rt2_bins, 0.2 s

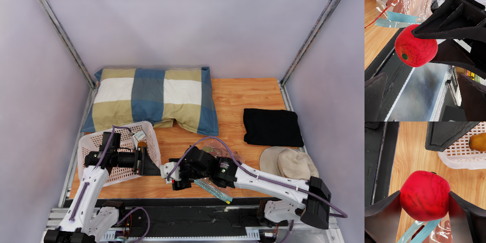R 136 69 185, 3 80 -60, 96 14 24, 58. L 147 134 210, 7 -93 -35, -32 -36 88, 91. Camera -87 32 985, 50 0 -87, -1 -100 -1

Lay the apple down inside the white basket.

0 128 128 128 127 128 128 106 128 128 128 127 127 129 4
